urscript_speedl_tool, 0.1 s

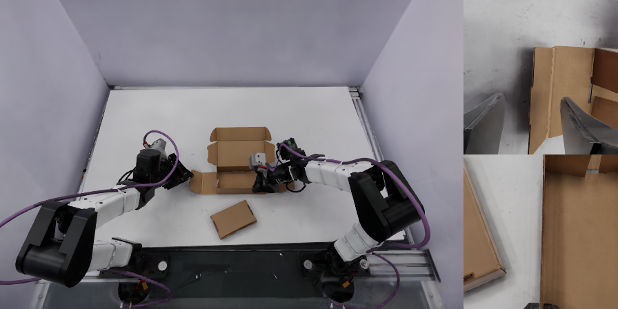R 78 816 353, -81 59 -5, -2 5 100, 2. L -165 809 399, 38 65 65, 80 -58 11, 37. Camera 862, 0 86 51, 100 0 0

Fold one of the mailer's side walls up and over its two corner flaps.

speedl(in_tool([0.000, 0.000, 0.000, 0.00, 0.00, 0.00]), a=5) # right
rq_move(255) # right
speedl(in_tool([-0.021, -0.006, 0.022, 0.05, -0.04, -0.03]), a=5) # left
rq_move(147) # left
